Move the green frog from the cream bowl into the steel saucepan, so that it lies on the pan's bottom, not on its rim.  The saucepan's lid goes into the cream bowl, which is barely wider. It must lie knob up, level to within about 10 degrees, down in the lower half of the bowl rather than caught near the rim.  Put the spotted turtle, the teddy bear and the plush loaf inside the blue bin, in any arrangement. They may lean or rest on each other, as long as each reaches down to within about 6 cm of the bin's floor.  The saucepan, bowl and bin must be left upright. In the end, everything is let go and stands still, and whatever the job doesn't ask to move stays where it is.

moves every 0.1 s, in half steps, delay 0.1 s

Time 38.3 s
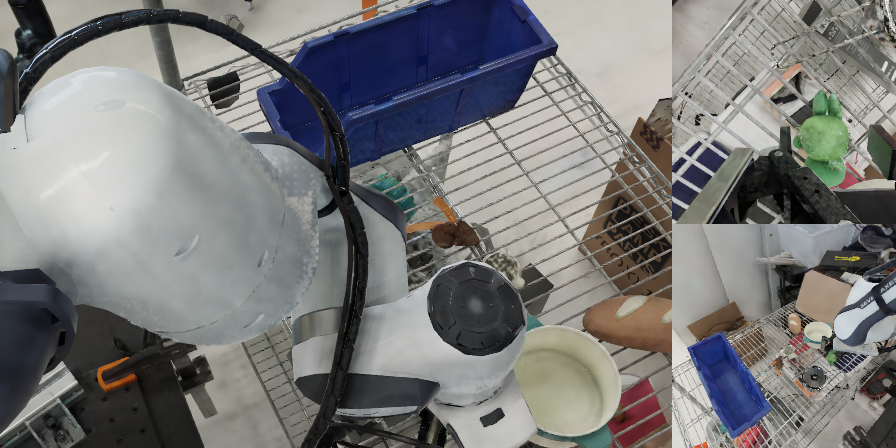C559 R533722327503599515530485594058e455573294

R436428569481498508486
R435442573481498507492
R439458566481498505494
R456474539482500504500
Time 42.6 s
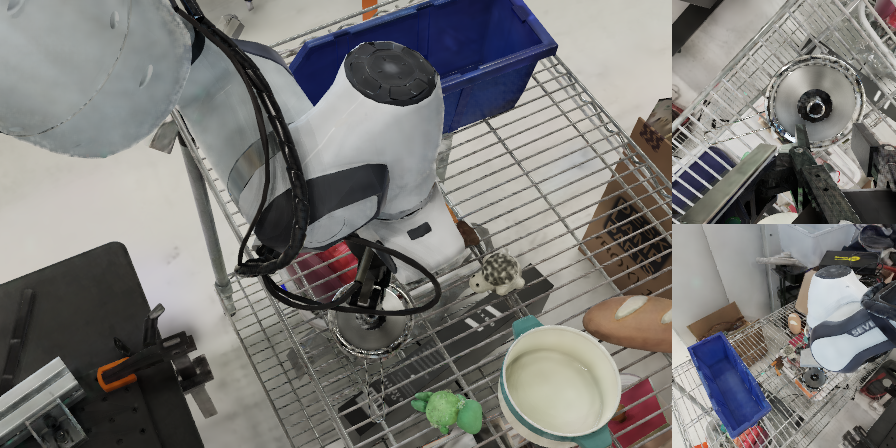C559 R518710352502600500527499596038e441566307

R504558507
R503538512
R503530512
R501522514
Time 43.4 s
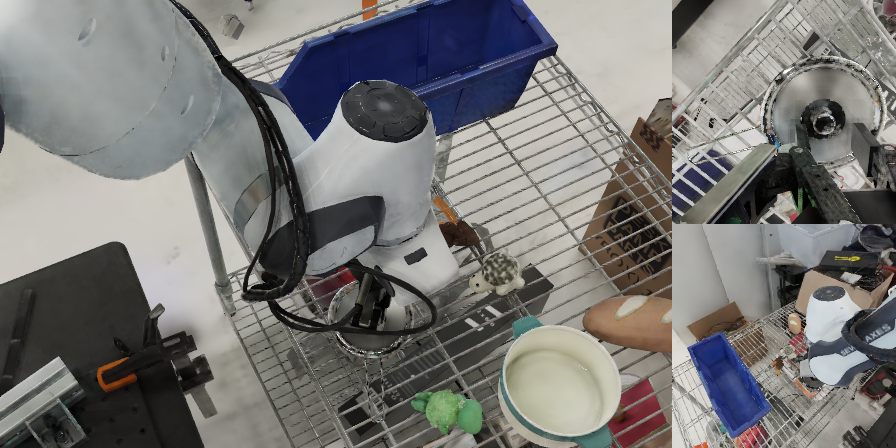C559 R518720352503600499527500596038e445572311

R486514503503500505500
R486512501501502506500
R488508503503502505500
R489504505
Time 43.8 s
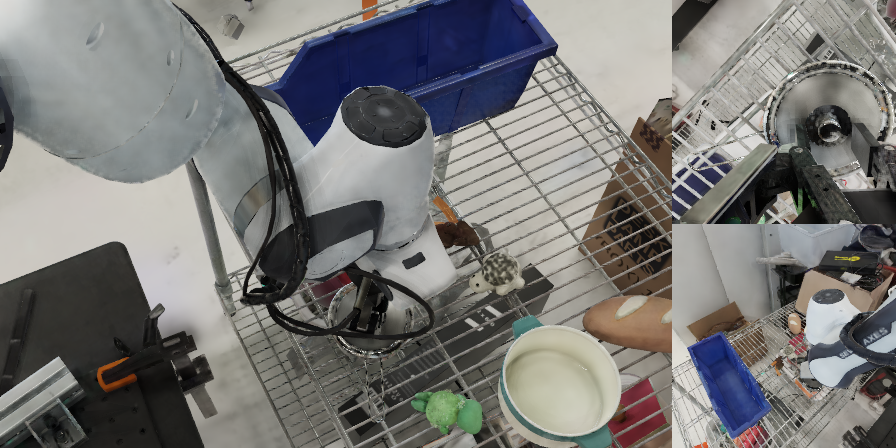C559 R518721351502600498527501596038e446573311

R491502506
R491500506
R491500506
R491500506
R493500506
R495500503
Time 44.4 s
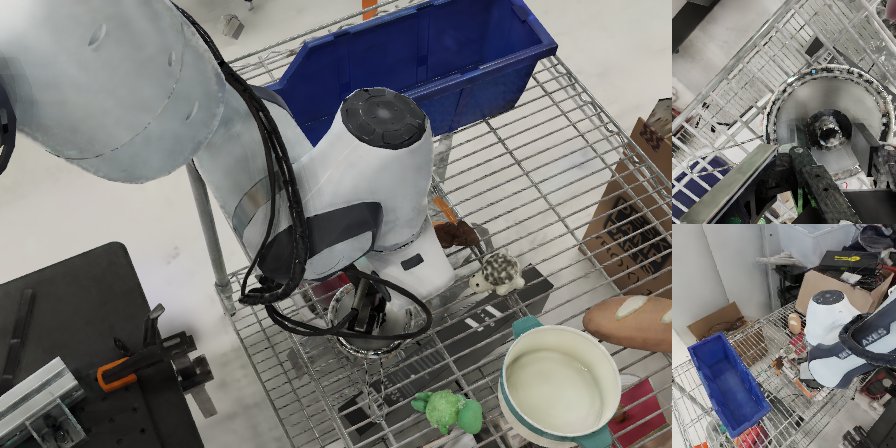C559 R517722352501600499528501596038e446573311

hold
hold
hold
hold
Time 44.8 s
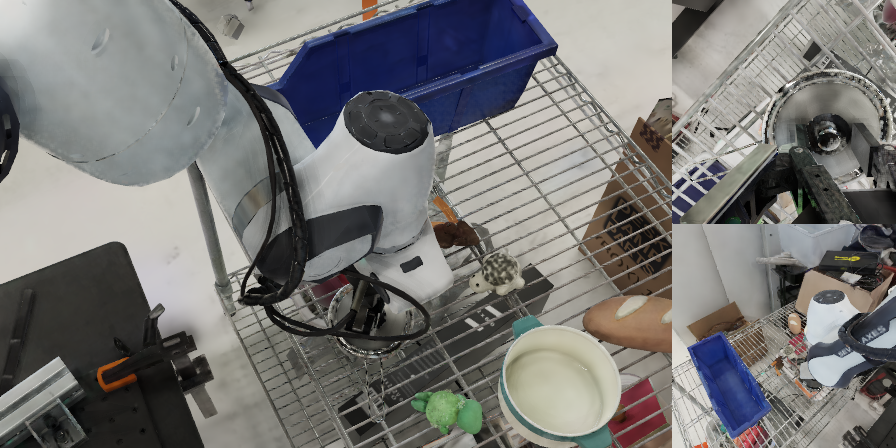C559 R516722352500600500528500596038e446573311

hold
hold
R500498500500498500462
R500498500500500500462
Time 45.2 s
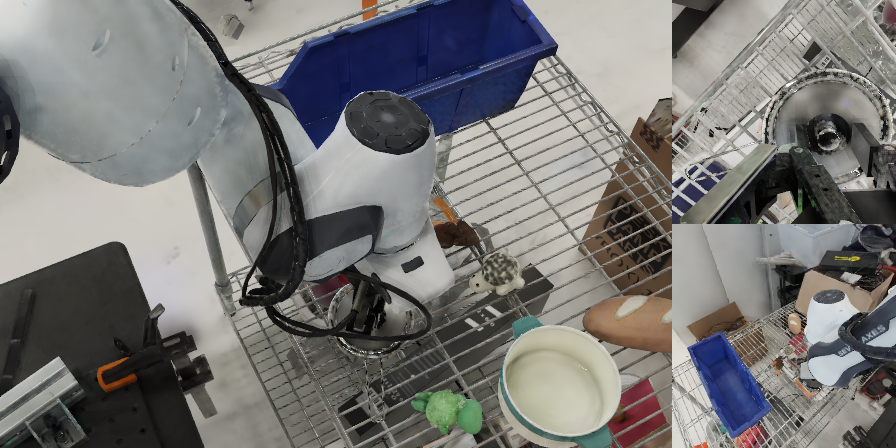C559 R516722352500600500528500596036e446573310

R500498498500500500464
R500498498500500500474
R500498498500500500483
R500498498500500500484
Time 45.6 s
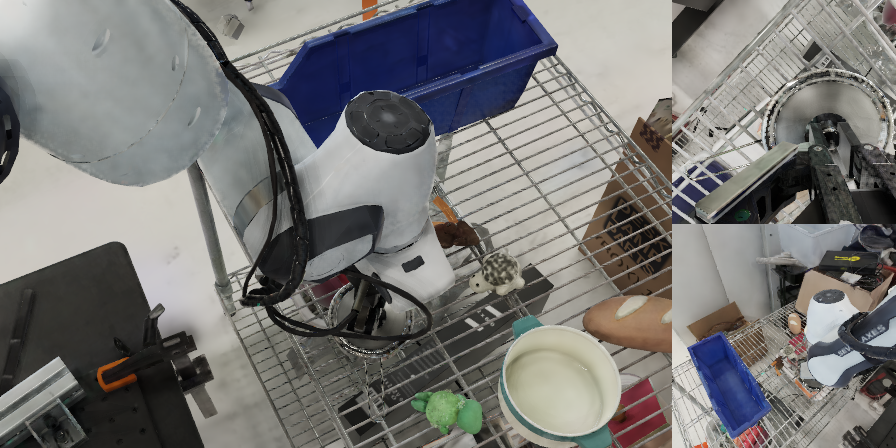C559 R517722352500600500527500596016e446573310

R500498498500500500484
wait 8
R496490499
R493482496499500502490
R495464489497500505490
R502446483495500505490
R529440475
R556440466
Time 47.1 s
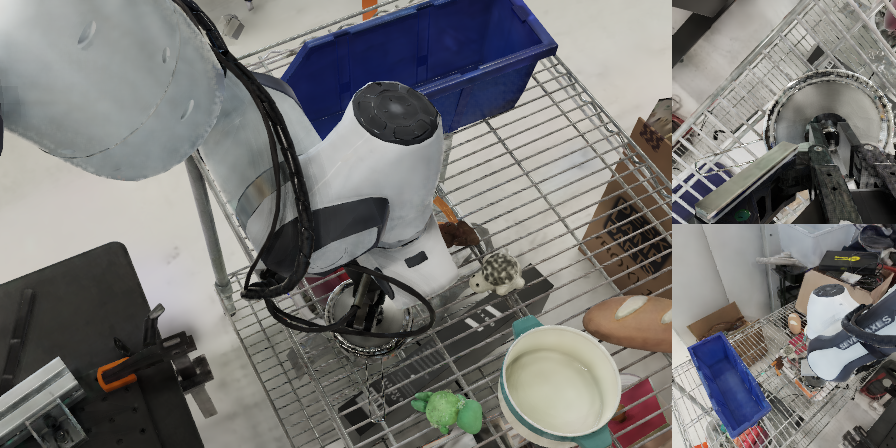C559 R516718351497600499527502596016e445571309

R560454467
R574470464
R582482466497498497490
R593488466
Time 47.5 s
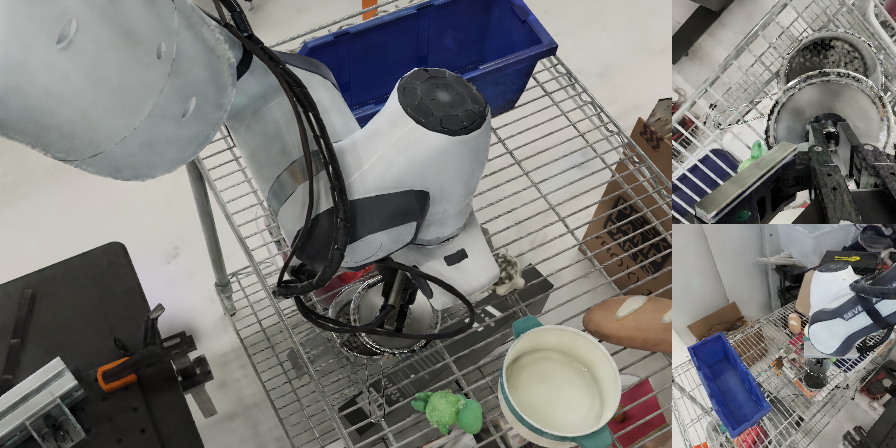C559 R524710346496600500528501596016e445568305

R578498475
R582504474497498497490
R589510475
R598510471
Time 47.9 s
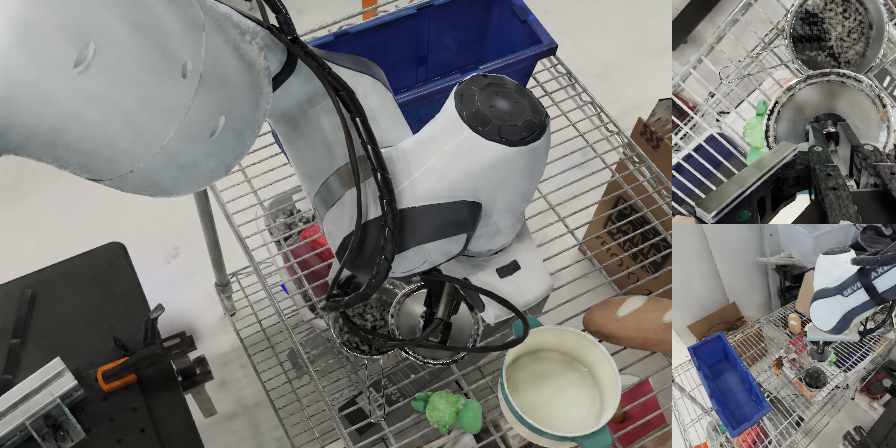C559 R534706342497600501527500596016e448570303

R583514476
R587516475497500497490
R591518474
R597518475
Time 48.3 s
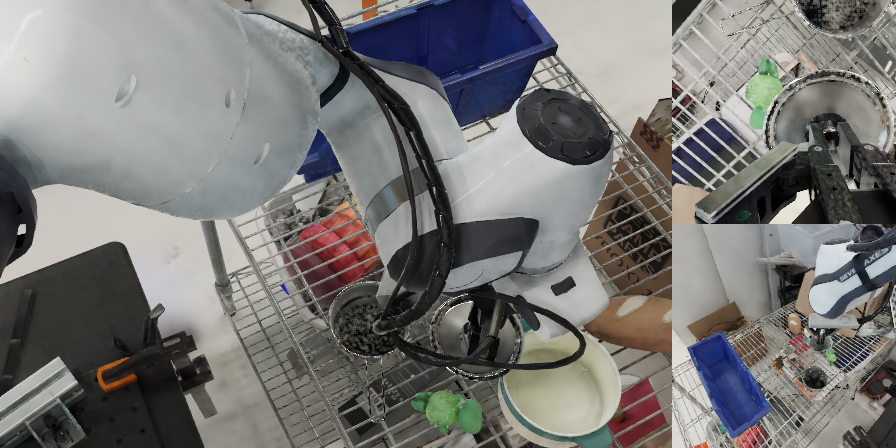C559 R544704337498600501527500596016e453573301

R583518478
R578520482
R569522486
R563522489
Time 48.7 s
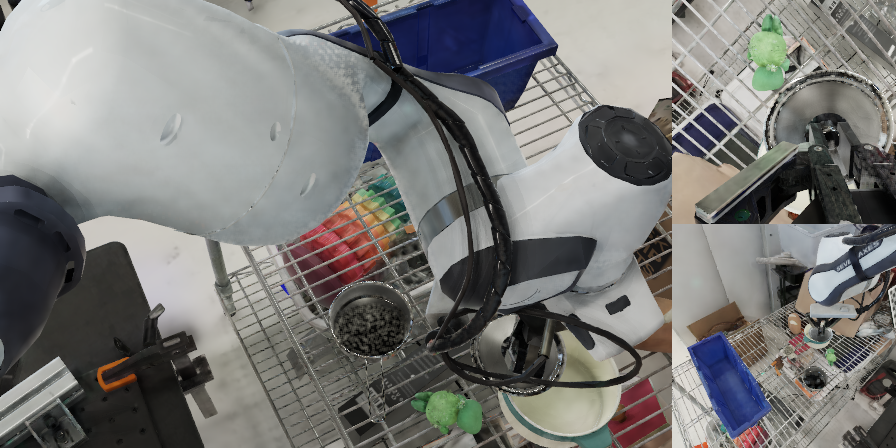C559 R554704333498600501527500596016e457578300

R557522491
R550522492
R544522494
R540520495
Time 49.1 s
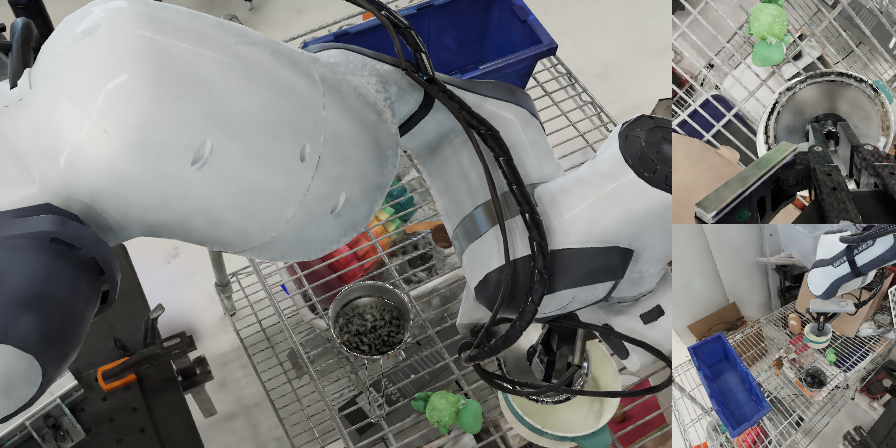C559 R561704331498600501527500596016e461582299

R536520498
R536520496497500497490
R536520496
R530520497
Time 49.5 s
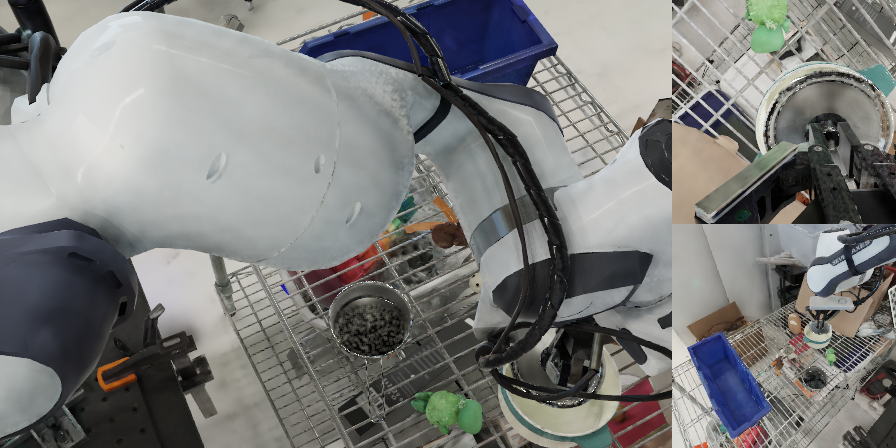C559 R564704330499600501527499596016e462584299

R524520498
R518520500
R515520503
R515520501
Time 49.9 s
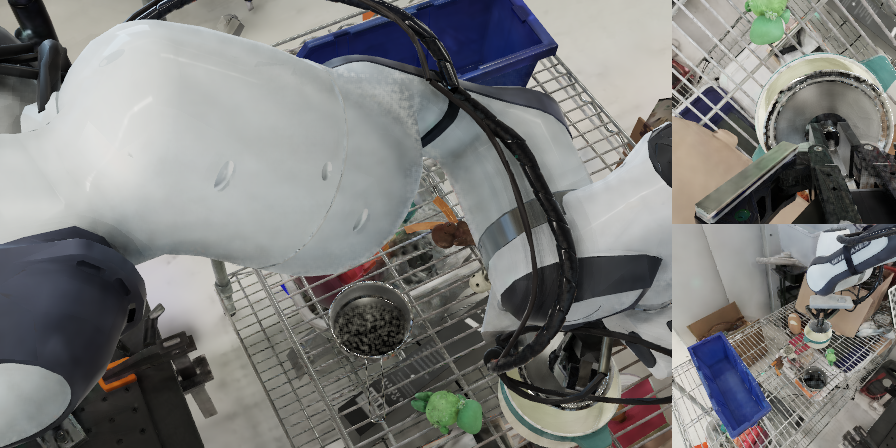C559 R565704330499600501527499596016e463585299

R513518501
R509514502
R505506503
R503500503
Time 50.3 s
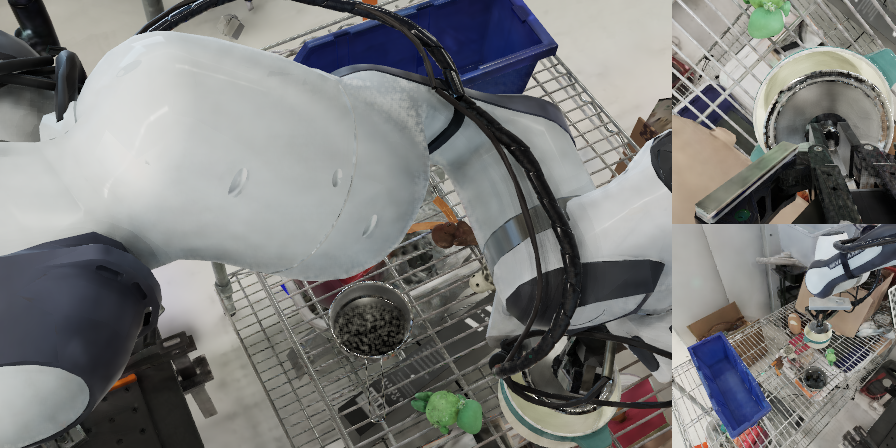C559 R567707330499600500527500596016e464587300

R500496502
R498494500
R497496497
R495498497
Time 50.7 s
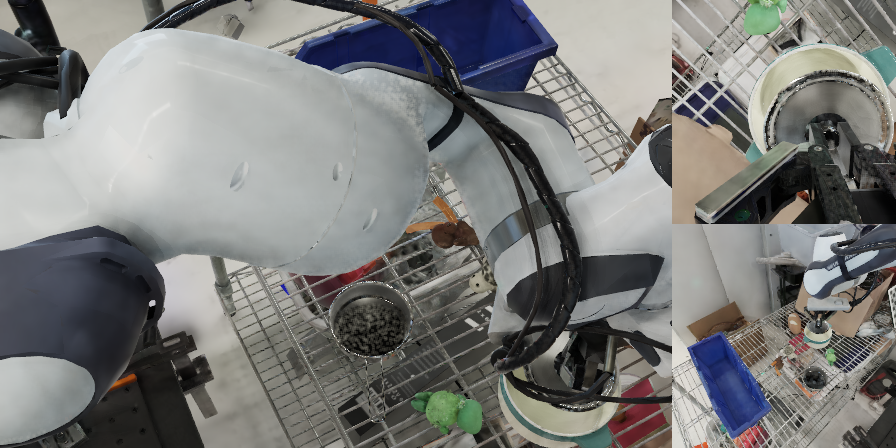C559 R567707330500600500527500596016e464588300

R495498497
R496498499
R496498499
R496498499
R496498499
R498506500
R502512501501502498490
R507536503503502495490
R513558503503500493490
R513578503502500491490
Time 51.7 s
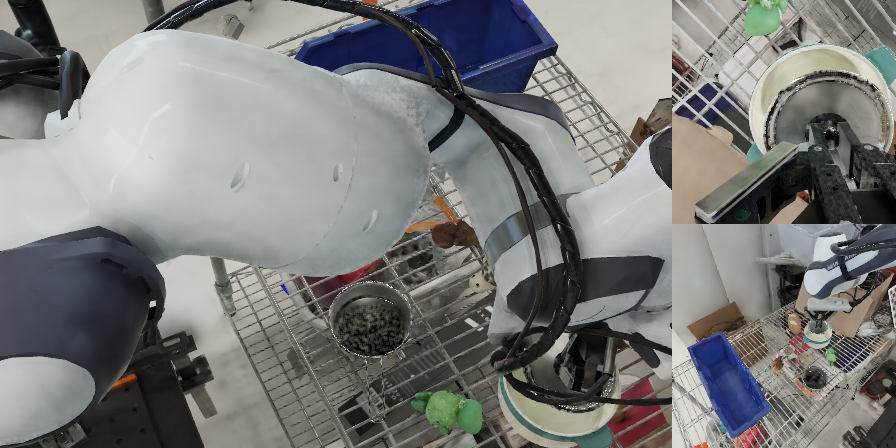C559 R567708330500600500527500596016e464589301

R513586503503500493490
R511580504
R512558505
R514544509
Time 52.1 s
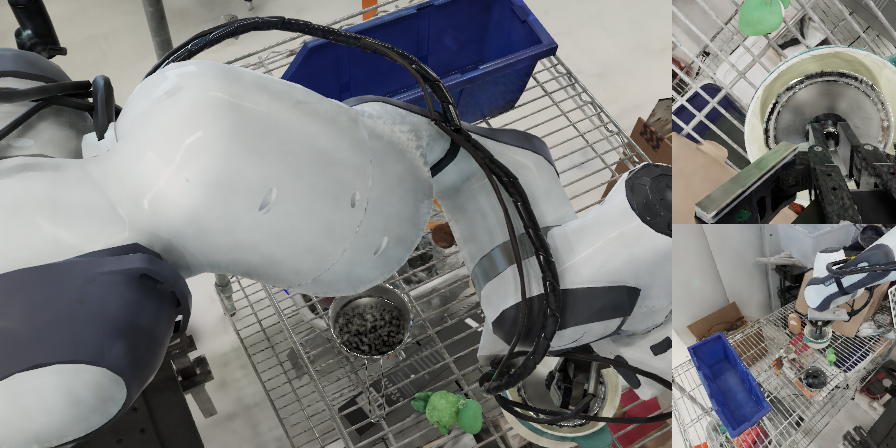C559 R567718329501600499528500596016e466593301

R517536510503498495490
R517532512503498495490
R519532512503498495490
R513530511
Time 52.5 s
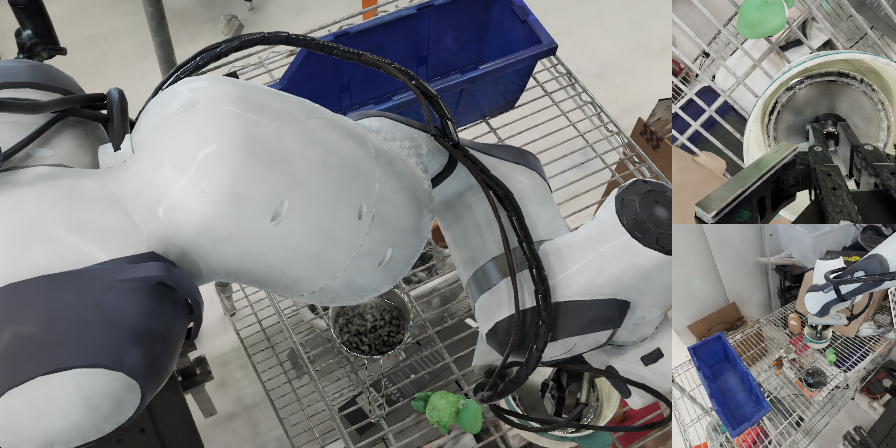C559 R567723329501600499528501596016e467596302

R509528510504500499490
R504524509502500501490
R504522507
R504518509
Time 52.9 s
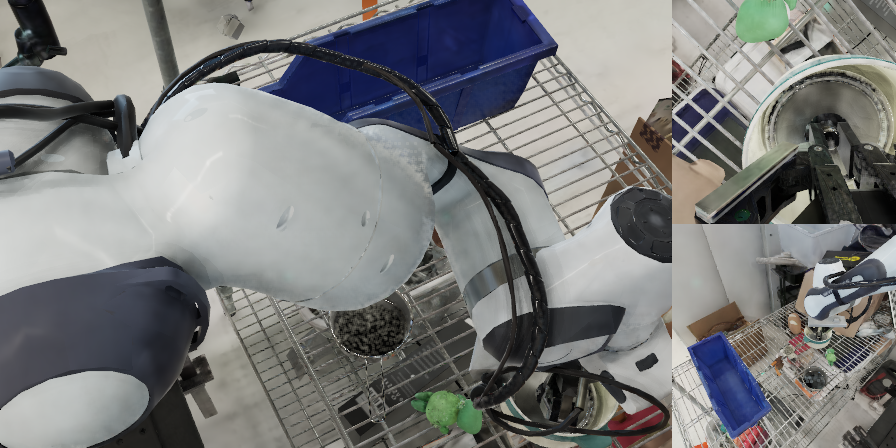C559 R566725329500600499528501596016e468597302

R506514509
R509510510
R509510510
R509510510
R508510508
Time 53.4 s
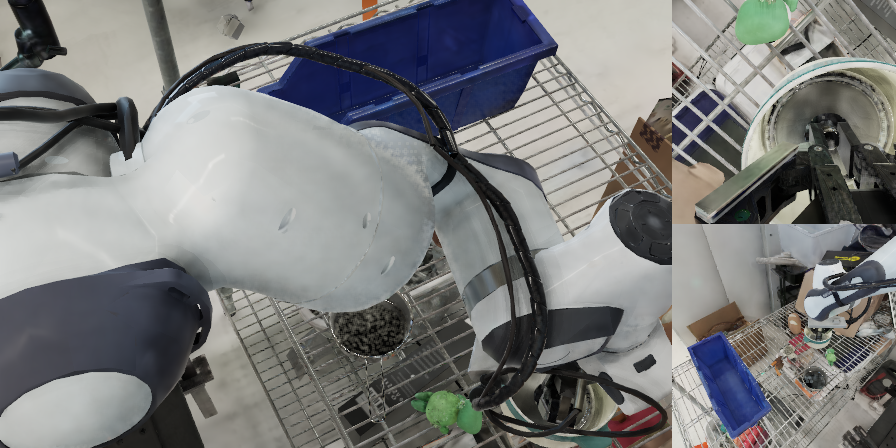C559 R566726329500600499528501596016e468598302

R507508504
R506504501
R504502499
hold
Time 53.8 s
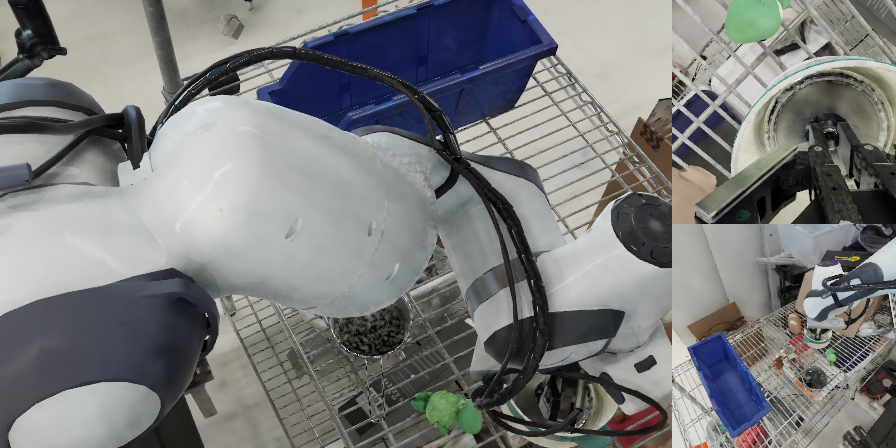C559 R567727330500600500528500596016e469599302

hold
hold
R498498500500498500516
R500498498498498500516
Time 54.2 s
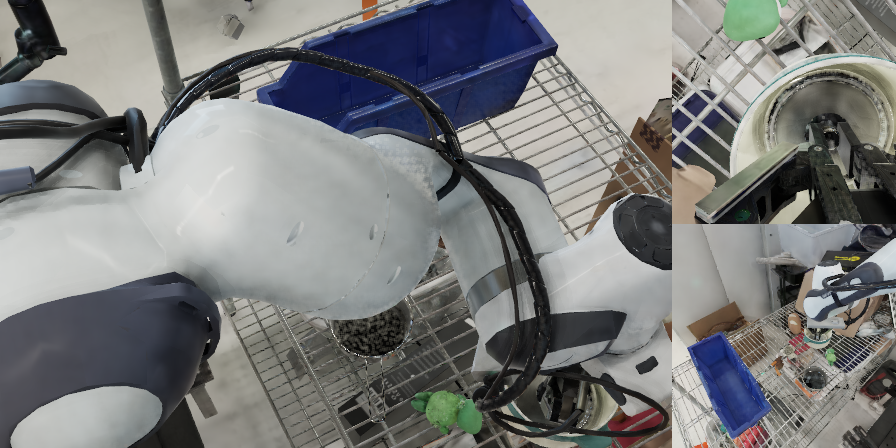C559 R567727330500600500528500596016e469600302

R500498498498498500516
R500498498498498500509
hold
hold
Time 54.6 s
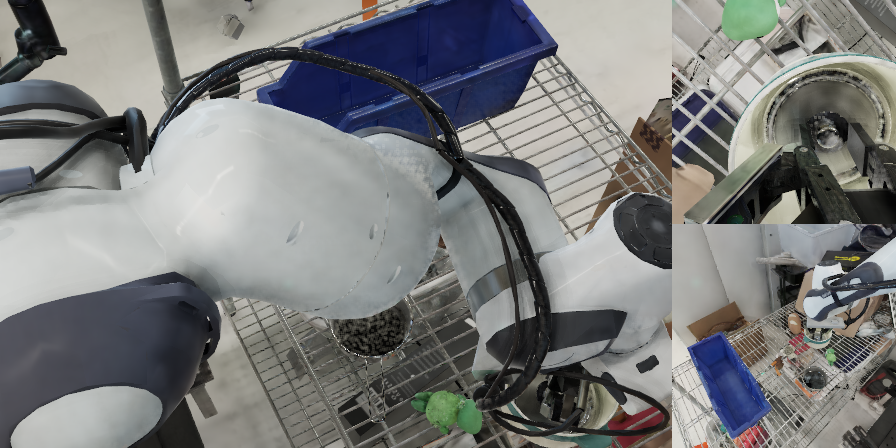C559 R567727330500600500528500596032e469600302

hold
hold
hold
hold
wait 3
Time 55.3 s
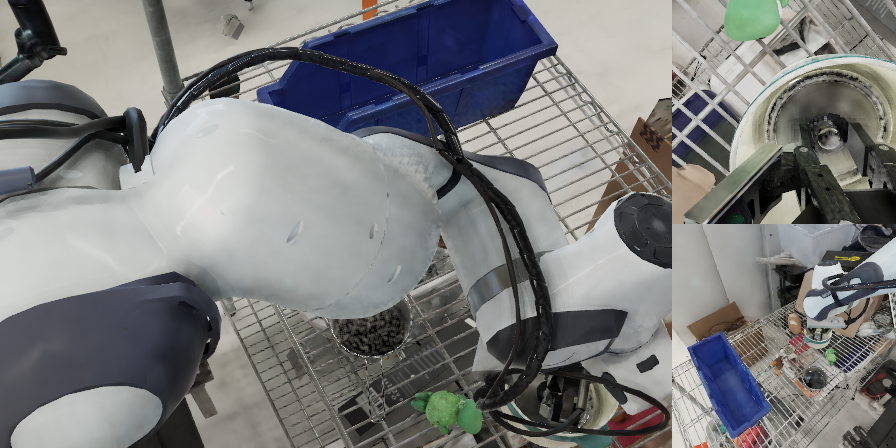C559 R567727330500600500527500596032e469600302

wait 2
R496492499
R493484497
R488460495499500504500
R482438492497500507500
R473414490497502505500
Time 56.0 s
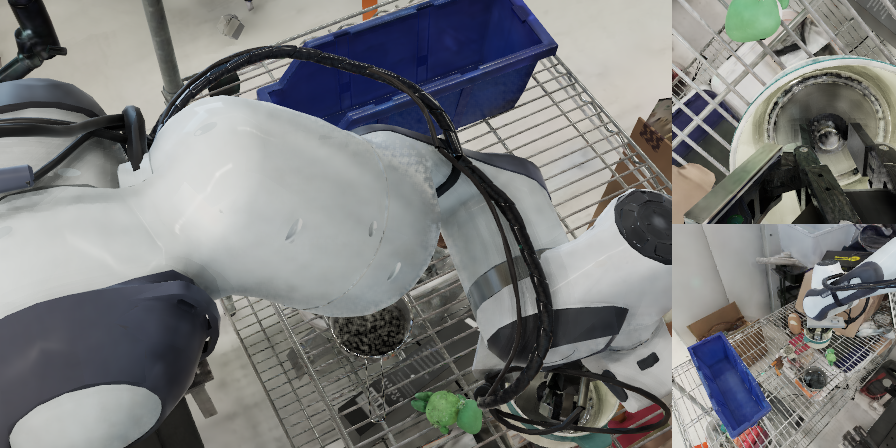C559 R566726330499600499527501596032e468598302

R465400490
R436412489500504500507
R406428483500504500507
R405454481499506502505
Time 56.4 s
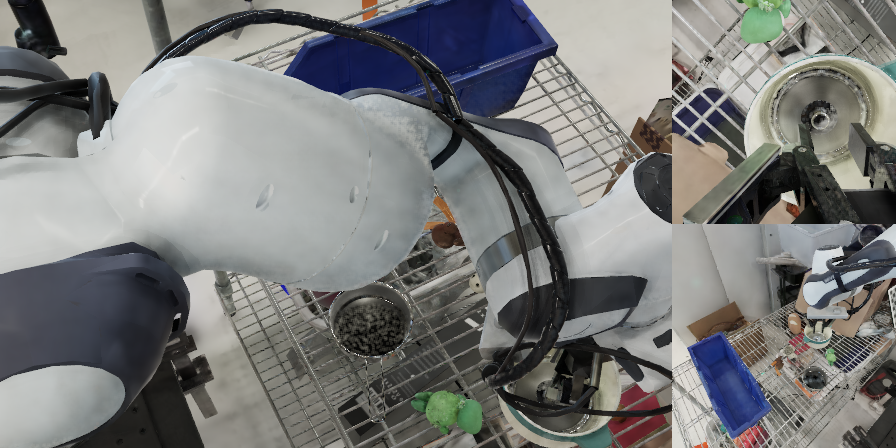C559 R565714330498600499526501596037e465591301

R396468479500506498507
R396476479501508496507
R396482479501508494507
R413482481501510496500
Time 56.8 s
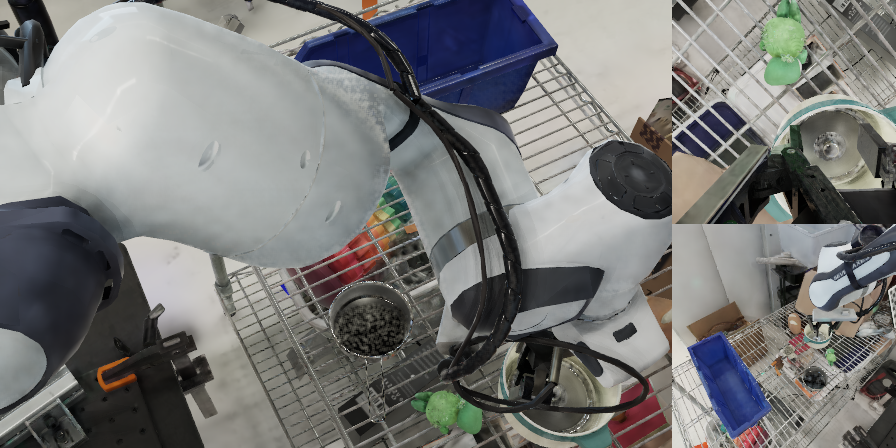C559 R554711329497600499526502597046e459581301

R422480483501510496506
R433480485501510496506
R439482486501508494500
R445482486501508494500
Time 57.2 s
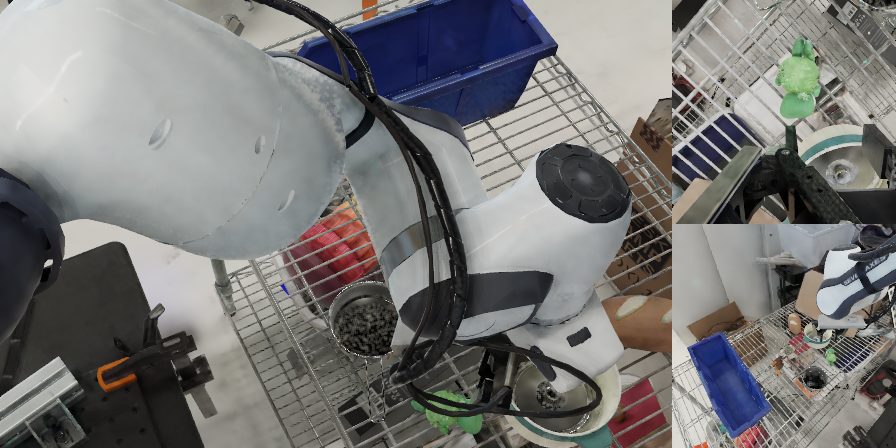C559 R545710328497600499527502596052e455575300

R450484489501508494500
R456484490501508496500
R463484490501508496500
R465484490501508494500
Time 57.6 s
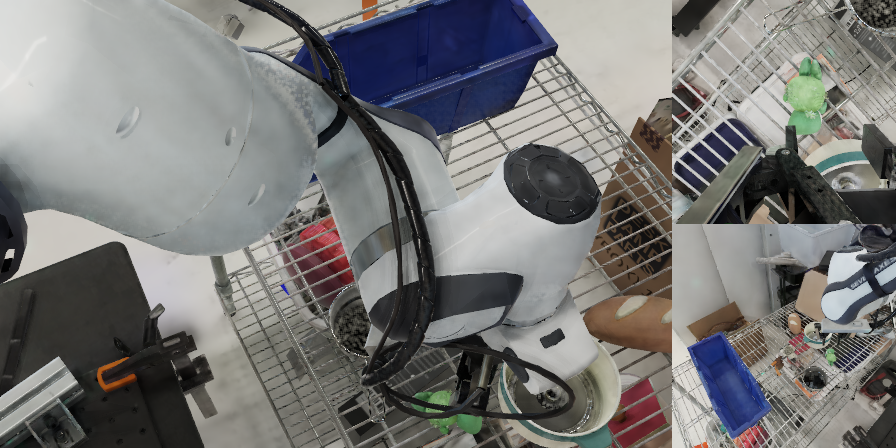C559 R540709327497600499527502596052e452572300

R467484491503508493500
R467484491502508491500
R471486492503508493500
R476486493501508494500
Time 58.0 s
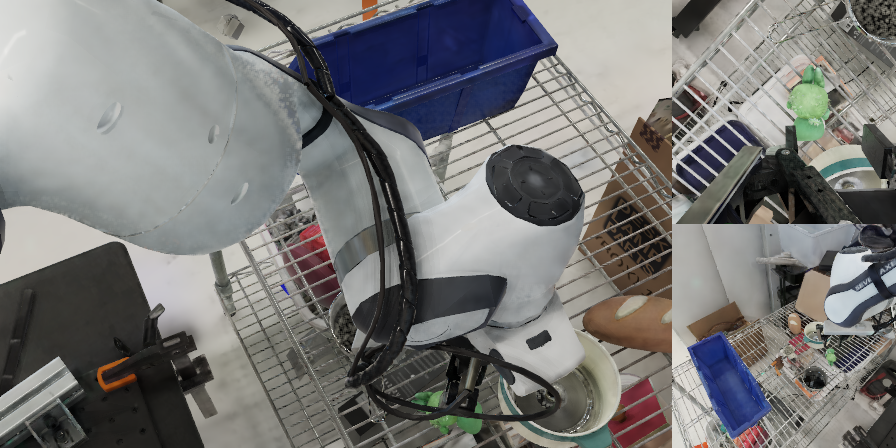C559 R538709327498600499528501596052e451570299

R480486492501508496500
R484488493501508496500
R484488493501508496500
R486488493501508496500
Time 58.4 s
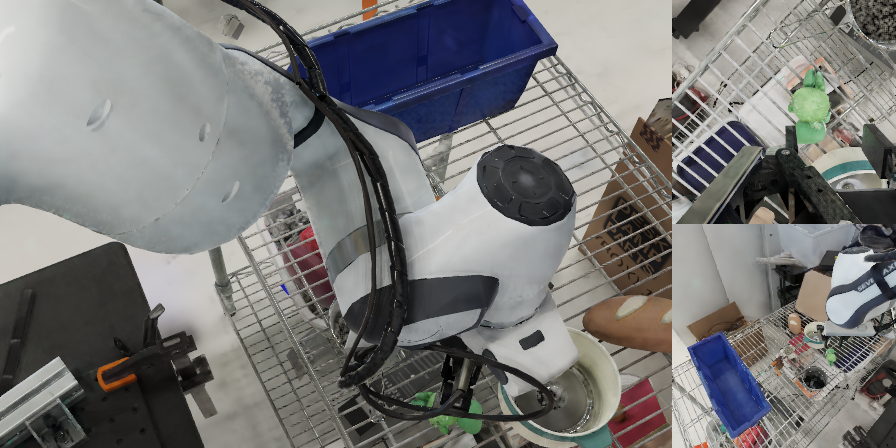C559 R537708327499600499528501596052e450569299

R484490493501506496500
R486492495
R491496498
R496500499
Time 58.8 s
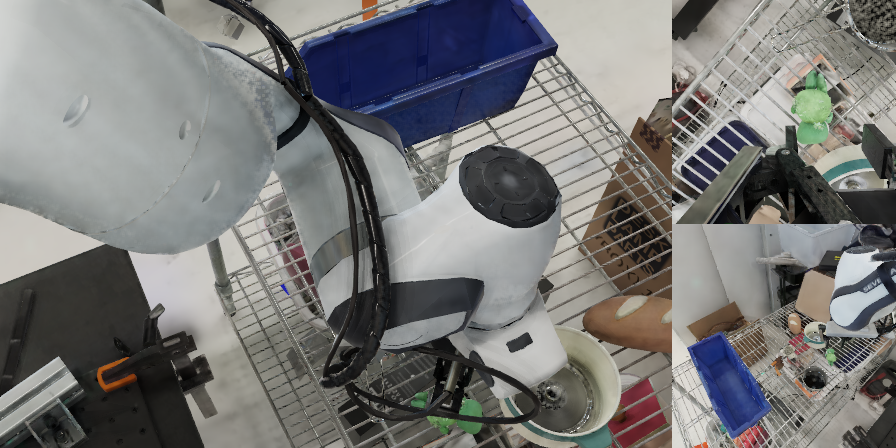C559 R535707326501600500531500595052e448567298

hold
R504504501
R506504501
R506504501
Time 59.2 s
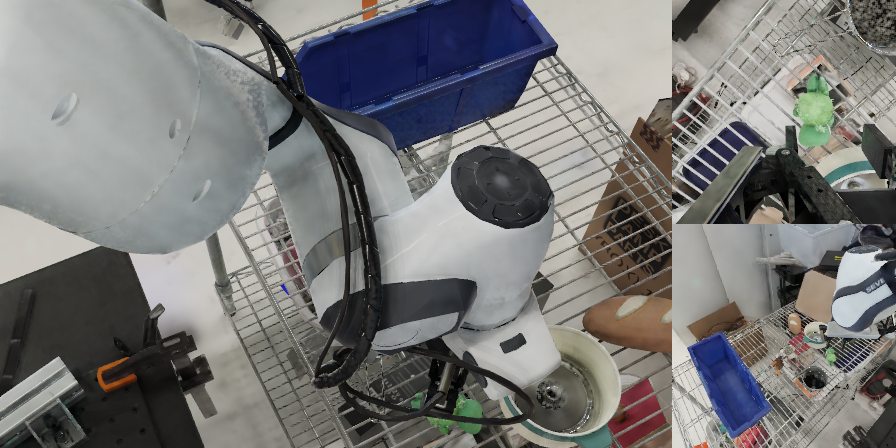C559 R534707326501600500531500595052e447566298

R506504501
R504504501
R504504501
R504504501
R504504501
R509510502
R511518504500500498500
R517542504501500496500
R524562507503500493500
R520580506
R516584507
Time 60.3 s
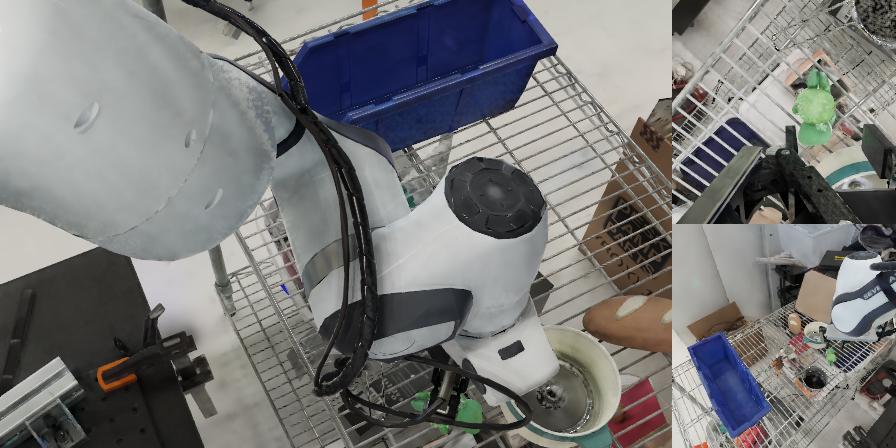C559 R536711326504600500531499595052e449569299

R512578509
R511556512
R511544514
R510534514507502503500
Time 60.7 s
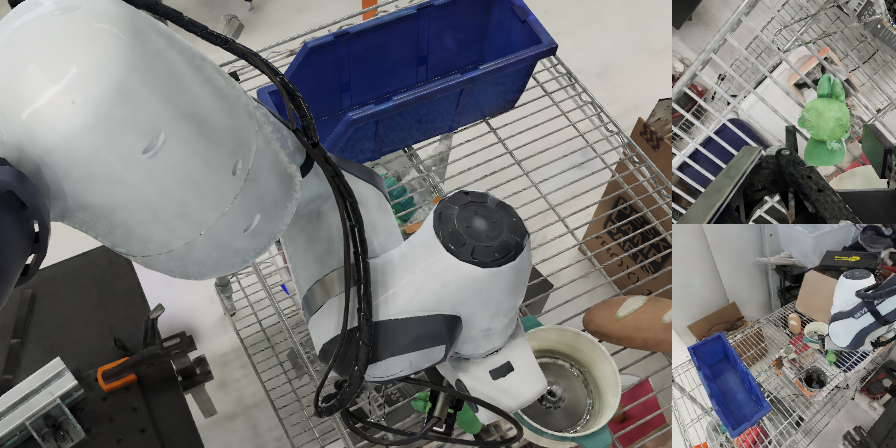C559 R537722325505600498530500595052e454575302

R510530514507502503500
R507530513507502503500
R507524513507502503500
R500520510507502504500
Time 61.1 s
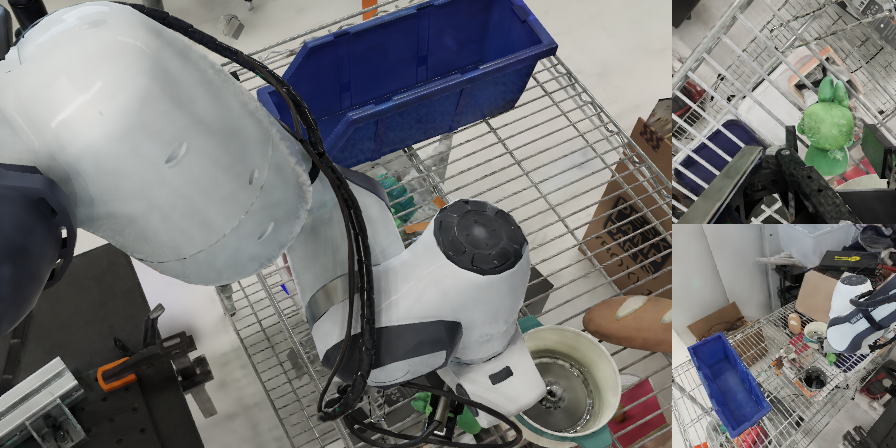C559 R537725325505600498530501595052e455577303

R496518509506502507500
R492518508506502507500
R489516507506502509500
R492514508506502507500
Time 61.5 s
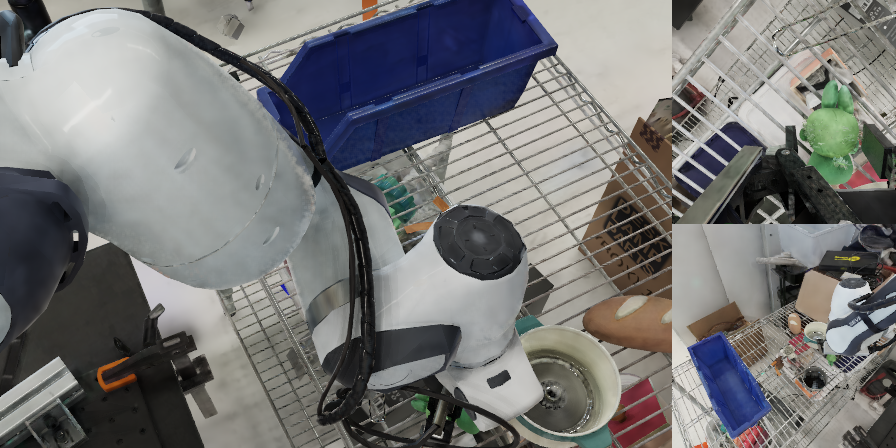C559 R536727325504600497530501595052e456578303

R494510510506502507500
R496506509506502507500
R496506511506502507500
R496504511506502507460
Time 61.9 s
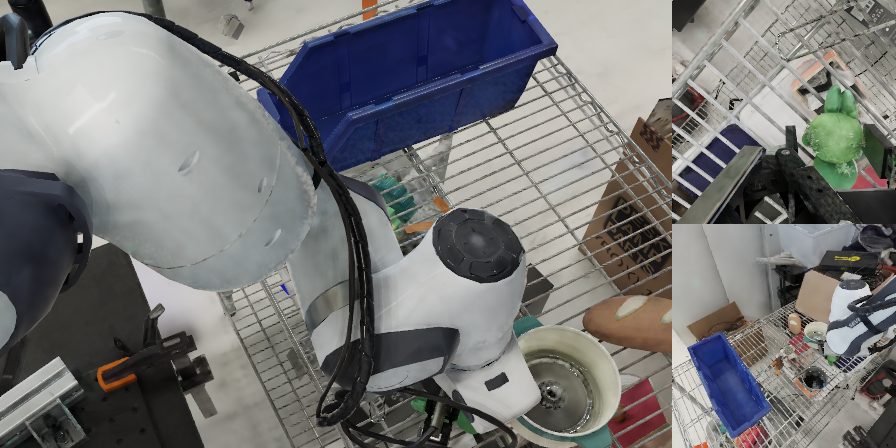C559 R536728325504600497530502595052e456579303

R496504511506502507460
R498504509505502505460
R501504504505500503460
R500504502502500501468
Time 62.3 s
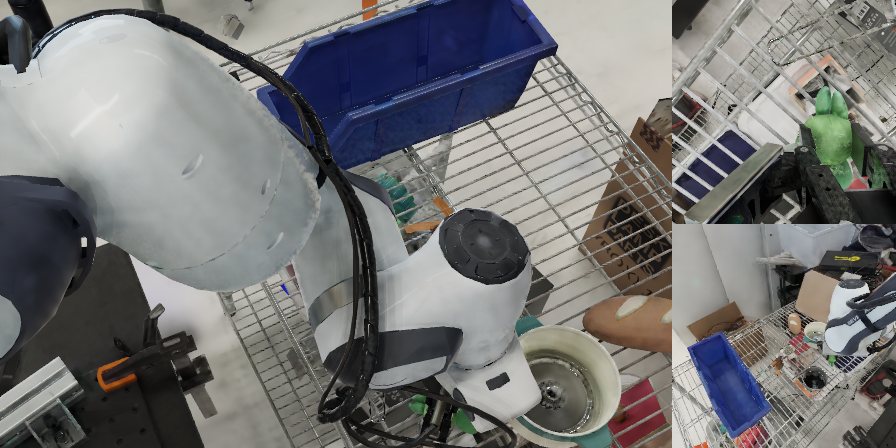C559 R535728326502600499532501595032e457579303

R500502500502498501468
R498502500500498500468
hold
hold
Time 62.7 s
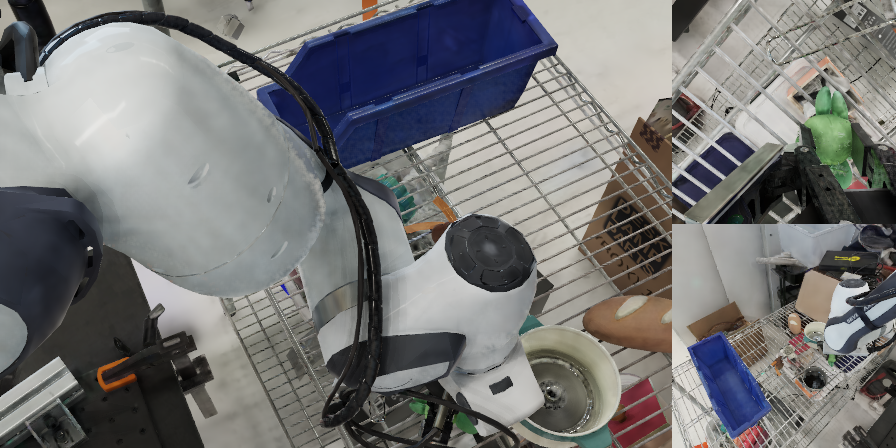C559 R536728326501600500531500595032e457579302

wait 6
R498492499
R493484497499500502490
R485464497497500505490
R479444497497500507490
R466424514497500505490
R459408528
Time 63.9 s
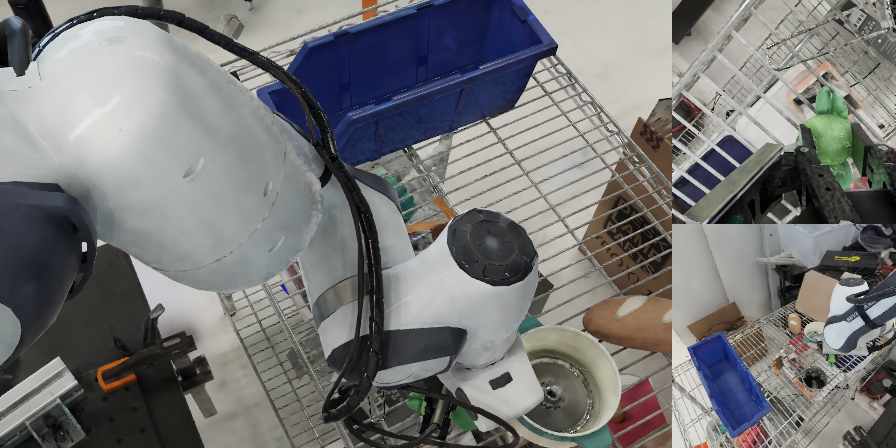C559 R535727327499600500531500595032e456578302

R445412544
R432422553496504501490
R432438545496506499490
R432452545494506499490
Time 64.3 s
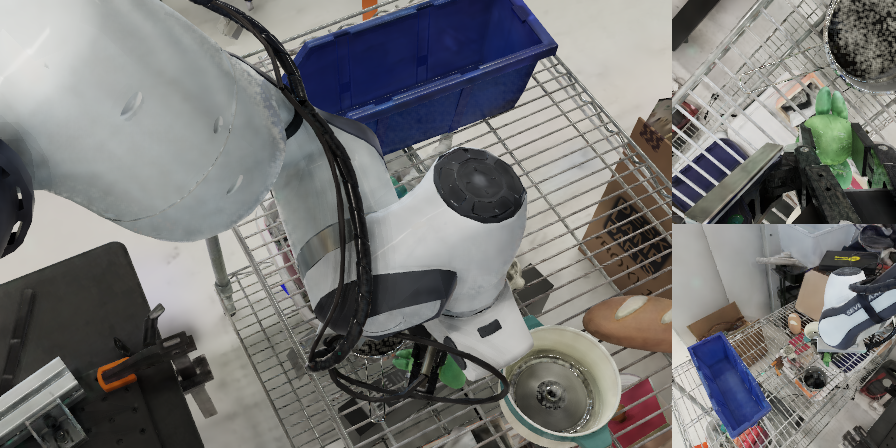C559 R529716338498600501529499596031e450572304

R439460537494506499490
R446464531494506499490
R459470516495506497490
R467476508495506497490
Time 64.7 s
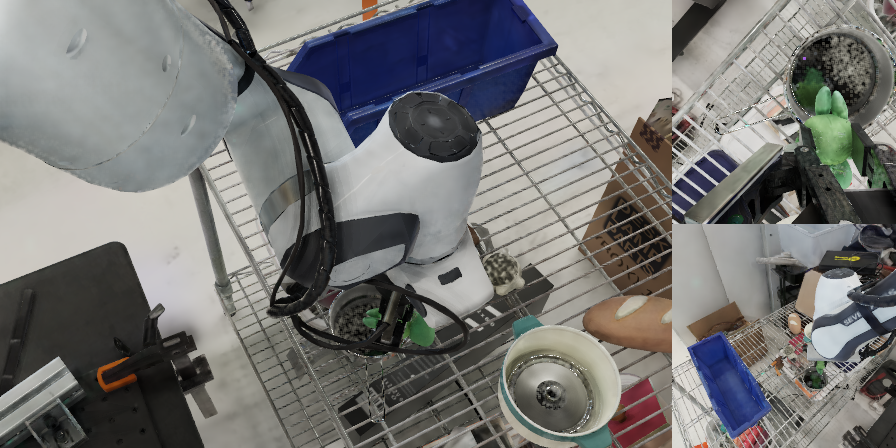C559 R522713346498600501529499596031e445569306

R472480503495506497490
R476484504495506495490
R478486503495504495490
R480486503497504495490
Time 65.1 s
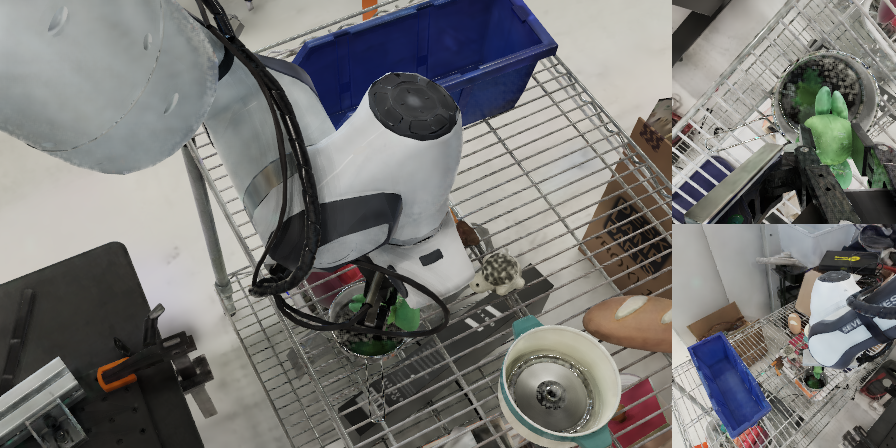C559 R518713350498600501529500596031e443568308

R485486499497504495490
R489488498497504495490
R491490498499506494490
R494494499498506492490
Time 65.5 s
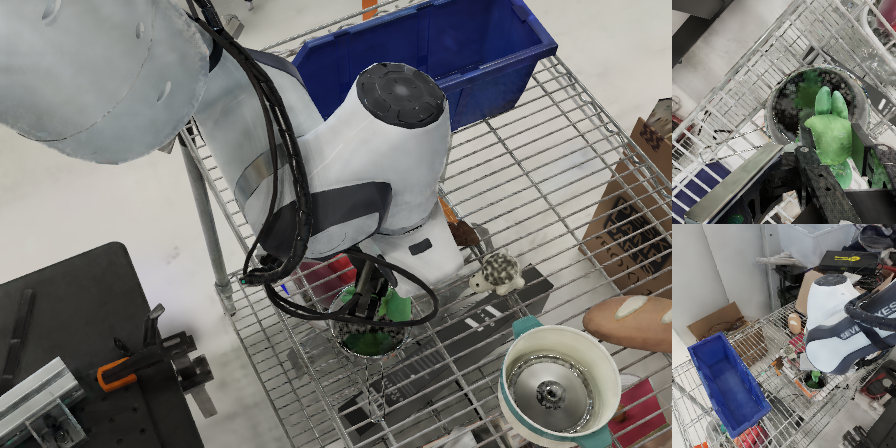C559 R516713352498600501529500596031e443568309

R493494497498506492490
R495494495499504494490
R496492493497504495490
R500492490497504495490
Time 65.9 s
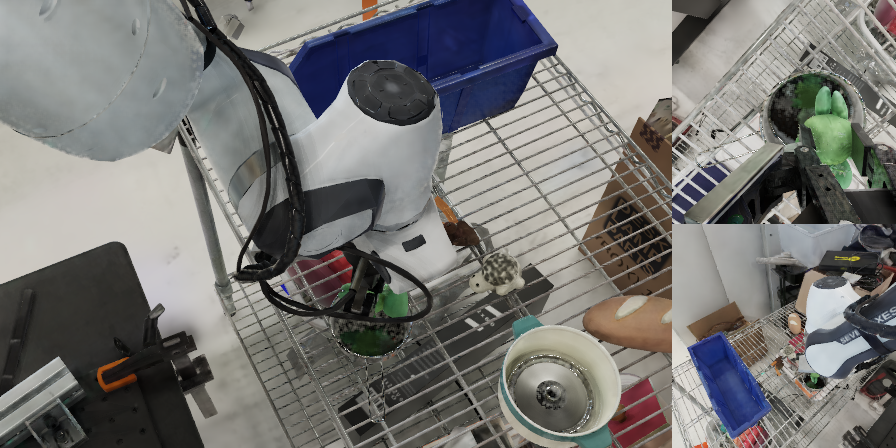C559 R516714353499600501529499596031e442568309

R500492490497504495490
R500492490497504495490
R498492490497504497490
R498490492
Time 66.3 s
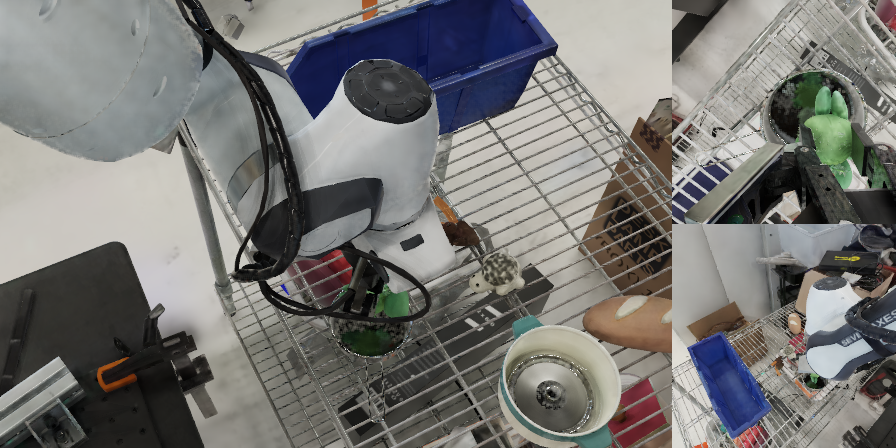C559 R516714353500600500530500595031e442568309

R498490492
R499490494
R499494496
hold
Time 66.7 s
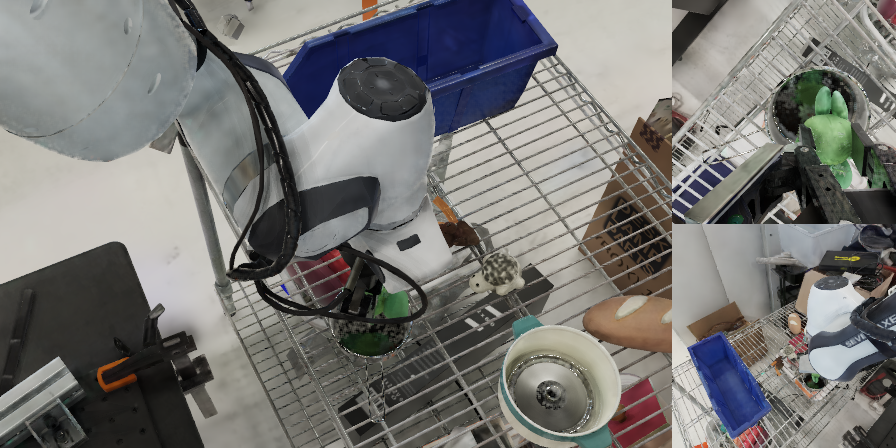C559 R516713352501600499531500595031e441567309

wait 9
R503508503
R505512503501500498490
R510528508503500497490
R515542511505500495490
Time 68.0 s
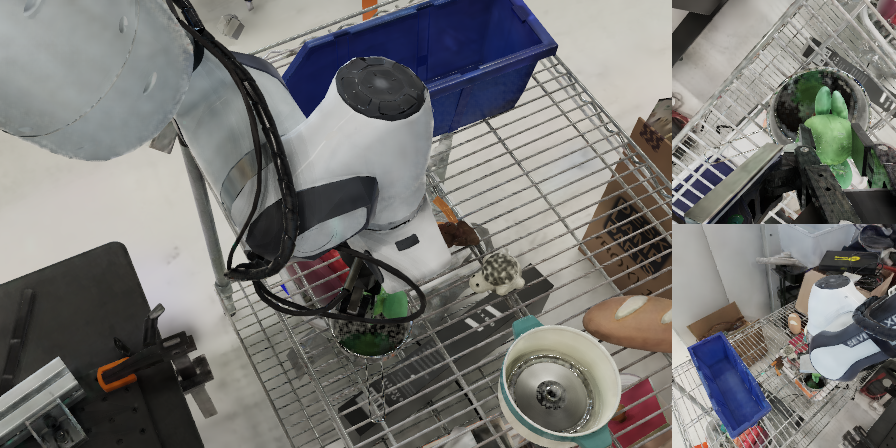C559 R516712352501600500531500595031e441567309

R512556509505500495490
R511560510
R507556511
R507546513
